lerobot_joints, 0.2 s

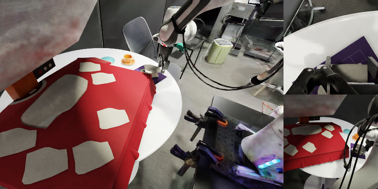R joints -30 35 1 -112 0 148 -67, 542 -300 40, 1 -1 -100, -62 78 -1, 62. Camera 327 446 526, 29 -67 -69, -87 -48 10
{"j1.pos": -29.6, "j2.pos": 34.7, "j3.pos": 0.7, "j4.pos": -111.9, "j5.pos": -0.2, "j6.pos": 147.8, "j7.pos": -66.5, "grip.pos": 73}

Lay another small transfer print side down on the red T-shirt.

{"j1.pos": -29.5, "j2.pos": 26.1, "j3.pos": 0.9, "j4.pos": -113.2, "j5.pos": 0.0, "j6.pos": 139.5, "j7.pos": -66.4, "grip.pos": 63}
